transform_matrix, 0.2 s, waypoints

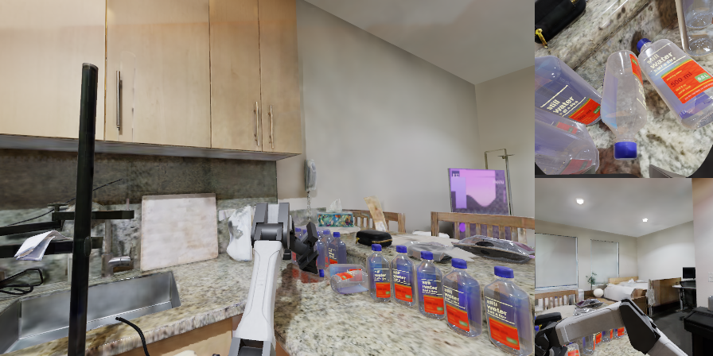R 456 377 64, 81 -23 -54, -50 -75 -44, 57. Camera -128 -317 376, 48 87 6, 88 -48 -3
matrix: 0.304 -0.503 0.809 0.456 -0.627 -0.745 -0.228 0.377 0.717 -0.437 -0.542 0.064; gripper: 0.057

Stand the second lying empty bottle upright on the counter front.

matrix: 0.317 -0.511 0.799 0.487 -0.624 -0.747 -0.230 0.373 0.715 -0.426 -0.555 0.031; gripper: 0.058
